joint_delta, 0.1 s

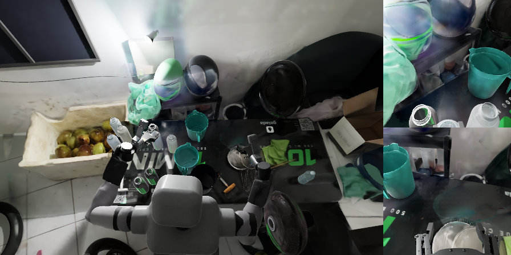R joints -6 16 24 -116 -12 53 49, 468 -325 243, 79 20 -58, 26 -96 1, 70. L joints -8 43 14 -106 -39 44 -11, 528 222 233, 72 -38 -58, -46 -89 0, 35. Camera -93 -30 1448, 48 2 -87, 4 -100 0

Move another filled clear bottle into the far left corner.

L528513482481494495501465
